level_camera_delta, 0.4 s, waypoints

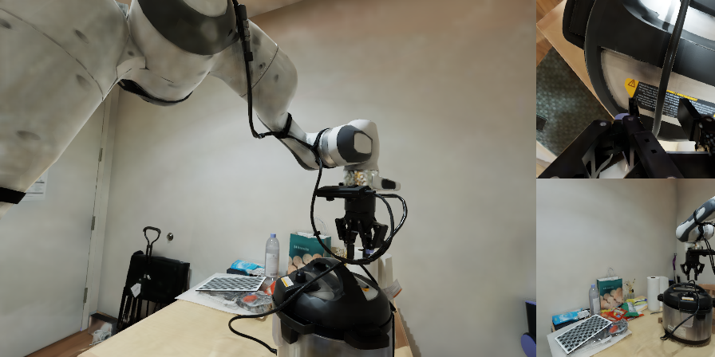R 235 148 561, -2 100 -2, -51 0 86, 41. Camera 484, 0 -7 100, 100 -4 0

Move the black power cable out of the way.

R502529505502499498501
